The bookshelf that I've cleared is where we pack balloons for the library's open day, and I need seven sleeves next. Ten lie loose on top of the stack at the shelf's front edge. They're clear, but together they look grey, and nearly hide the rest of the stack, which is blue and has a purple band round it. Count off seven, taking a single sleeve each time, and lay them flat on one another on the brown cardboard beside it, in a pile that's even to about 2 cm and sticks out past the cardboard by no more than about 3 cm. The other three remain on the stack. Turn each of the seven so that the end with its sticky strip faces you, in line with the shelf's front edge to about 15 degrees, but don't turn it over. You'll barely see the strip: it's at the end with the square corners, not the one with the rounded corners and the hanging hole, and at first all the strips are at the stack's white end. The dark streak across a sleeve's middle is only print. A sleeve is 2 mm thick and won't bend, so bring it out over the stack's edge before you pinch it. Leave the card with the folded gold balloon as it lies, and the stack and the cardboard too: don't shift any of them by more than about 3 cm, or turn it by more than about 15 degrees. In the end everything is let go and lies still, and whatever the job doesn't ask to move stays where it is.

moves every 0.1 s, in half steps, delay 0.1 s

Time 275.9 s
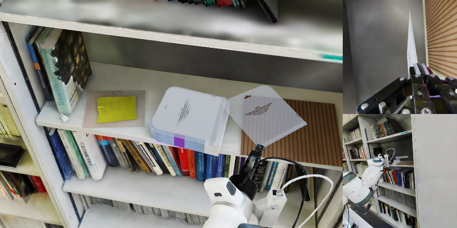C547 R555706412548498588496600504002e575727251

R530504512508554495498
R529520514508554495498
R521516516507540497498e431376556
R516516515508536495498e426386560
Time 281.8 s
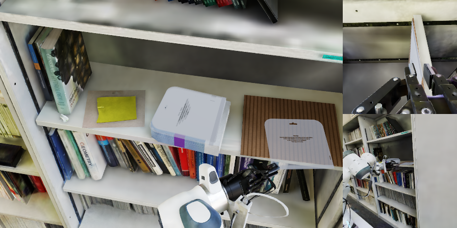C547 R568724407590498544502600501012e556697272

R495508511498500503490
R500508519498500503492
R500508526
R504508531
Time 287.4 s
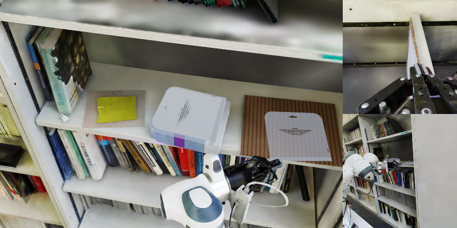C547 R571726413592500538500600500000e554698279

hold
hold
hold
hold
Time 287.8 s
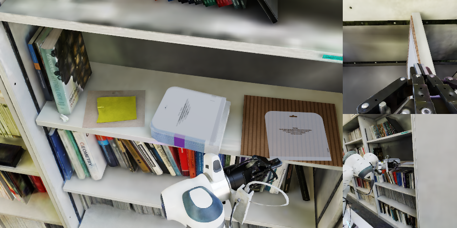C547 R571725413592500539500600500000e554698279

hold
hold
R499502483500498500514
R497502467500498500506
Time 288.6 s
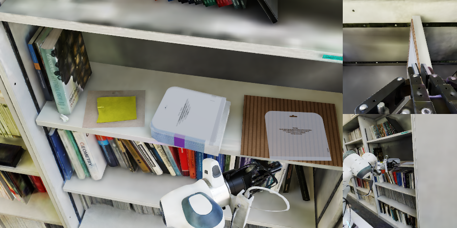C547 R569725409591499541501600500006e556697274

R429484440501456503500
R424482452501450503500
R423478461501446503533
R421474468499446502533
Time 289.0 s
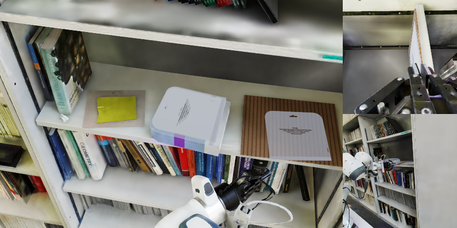C547 R559722403581499559501600501007e558695259

R420470477499444502531e537552393
R418468483499446502523e534556406
R420466487499446502514
R422466493500446500506
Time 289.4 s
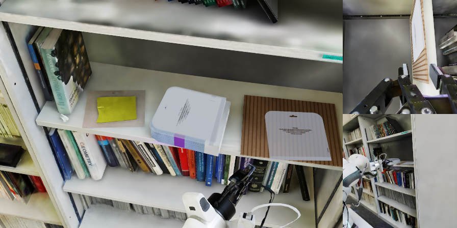C547 R547719402561500580500600500037e561700245

R427466499500446500500
R432466502502446501500
R442466508502446501500e536566480
R451468514502446501500e537568498
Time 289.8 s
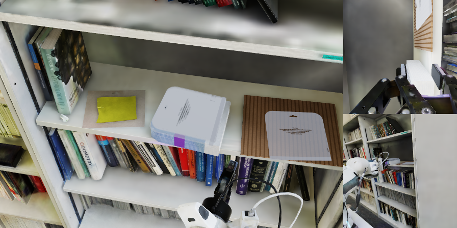C547 R535716403535500593500600500039e565706239

R461474520502446501500
R465476525502446501500
R469478530502446501500
R470478536503444499500e545582567
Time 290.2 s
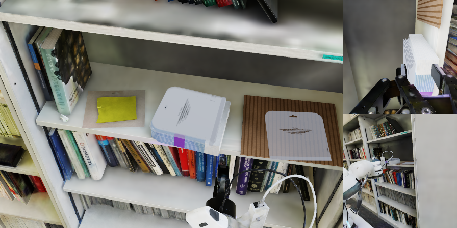C547 R528714405508501600500600499039e568712239

R476478537504444500500e541576578
R480480535505444503500
R486482541504460505500
R491480544504478505500
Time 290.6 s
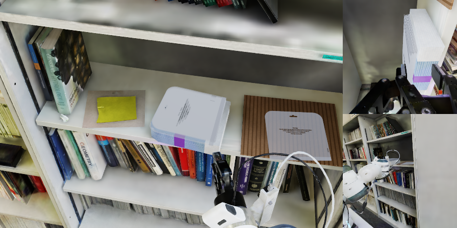C547 R525714409481502598501600498039e572719248

R491476537503490502500e508528550
R488476530503494502494e508524540
R491478525503496502494
R498484522502498504495
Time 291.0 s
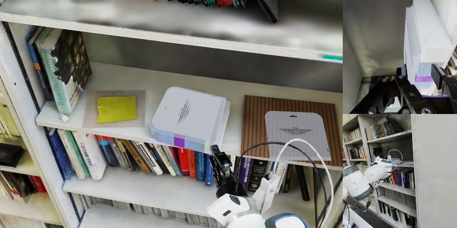C547 R523713414474501597501600499036e573721255

R502486520
R502486520502500504490
R500486522502500504490
R499486521502500504491
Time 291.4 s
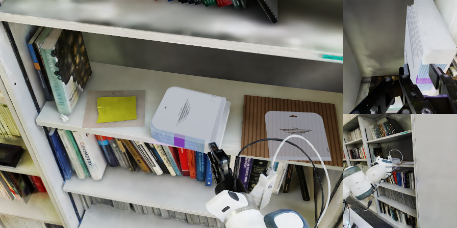C547 R522713417474501596501600499027e573722258

R501486517
R502486511
R505486508e507524507
R506488506e507522504
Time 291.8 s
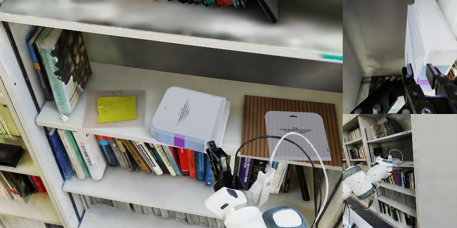C547 R522713418473501596501600500023e573723260

R506488506
R504492505
R502494504
R501494503
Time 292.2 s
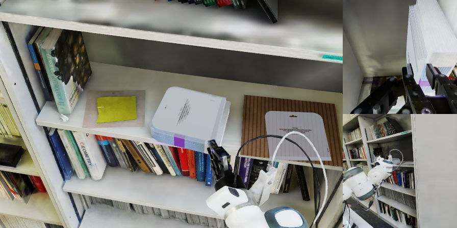C547 R522712419473500596500600500023e574725260

R500494500
R500494500
R501494498
R499496497
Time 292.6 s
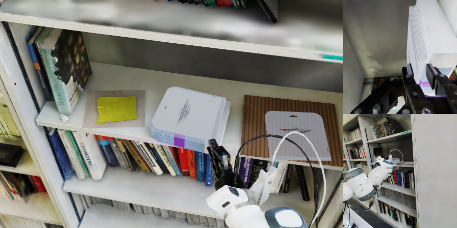C547 R522712419473499596499600500023e574726261

R499496497
hold
hold
hold
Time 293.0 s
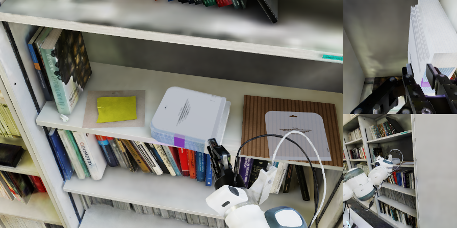C547 R522711419473499596499600501023e574726261

hold
hold
R501502498498500499477
R501502498498500499477
R501502498498500499479
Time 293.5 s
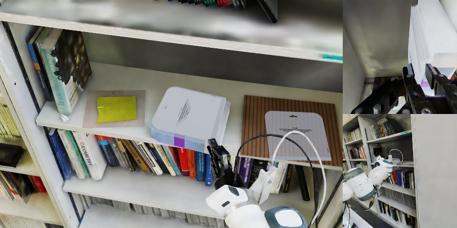C547 R522711419473499596499600501016e574726261

R501502498498500499488
hold
hold
hold
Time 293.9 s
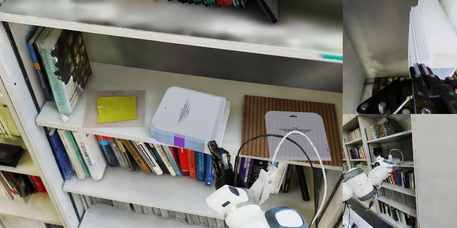C547 R523711419474499596500600501002e574726261

hold
hold
hold
hold
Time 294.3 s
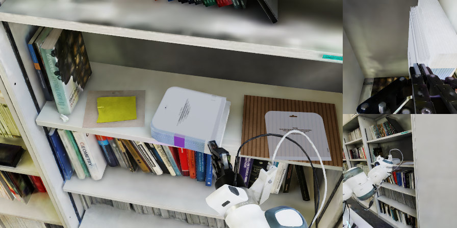C547 R523711419474500597500600500002e574725261

hold
hold
hold
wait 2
R499482497504500509498
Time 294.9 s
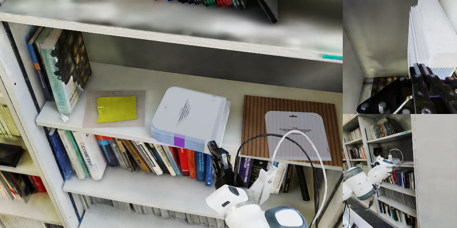C547 R522711419474500596500600500002e574724260

R500462496509500515498
R524454477510516514498
R546450461510532511498
R573462452510546506498
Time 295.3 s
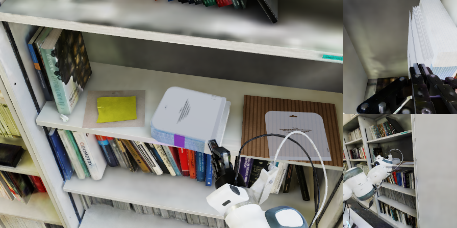C547 R523708418476499597496600501002e574725259

R590472444510552504498
R572480454510540504498
R578480459510540504498
R584480468510544504498
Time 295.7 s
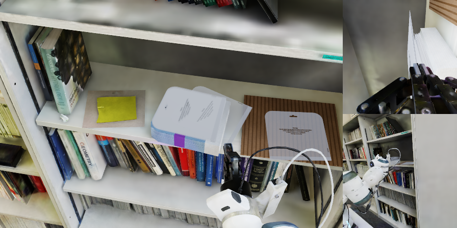C547 R534707413497498600496600502002e575728249

R566476478508536503498
R569474480509538501498e500508474
R577472480509544501498e497494479
R586474484510552499498
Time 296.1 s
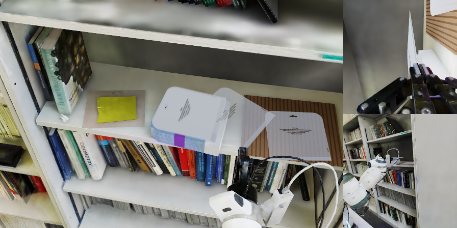C547 R544708411516499599496600502002e575728245

R585474485510556499498
R575478491509558496498
R565480494509558496498e479430522
R552490500509556496498e471414538
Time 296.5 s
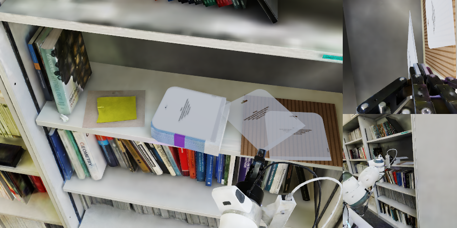C547 R557709410541499591496600503002e574725244

R541498502510554495498
R526494504509542494498
R517498506509538494498e458410551
R516500505508536495498e455414552
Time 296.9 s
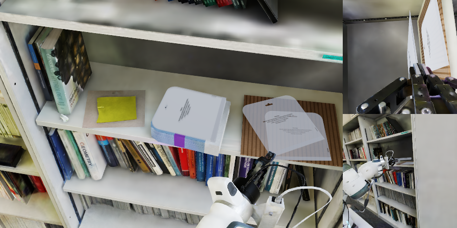C547 R562712410562498579498600504002e571716250

R518502505508536495498
R513494506508528495498
R507490507507524497498e454432546
R507490507507522500498e455438545
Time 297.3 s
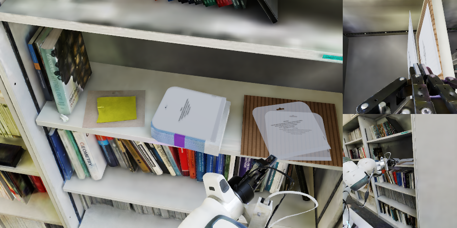C547 R564716410572497569500600505002e566706255

R508492505507524500498
R506490509507526497498
R502492511507526497498
R500488512507520497498e465466551
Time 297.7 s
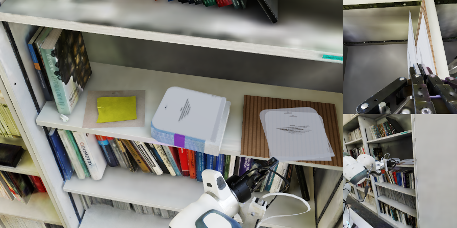C547 R566718409579497561500600505002e561699260

R497484512507512500498e472474537
R499480509507508500498
R501478506506506499498
R500480504506504499498
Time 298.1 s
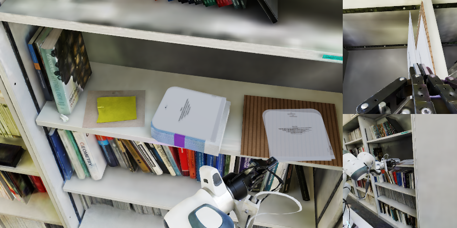C547 R566719410582496557502600505002e557696264

R498484506504504500498
R497486505
R497492505
R495496504
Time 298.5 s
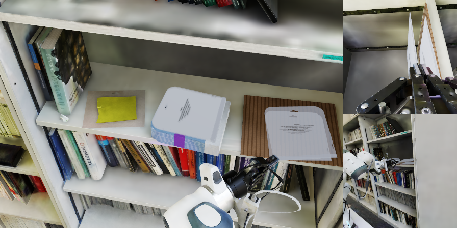C547 R566717410583494555502600507002e556695265

hold
hold
R503504499
R503504499
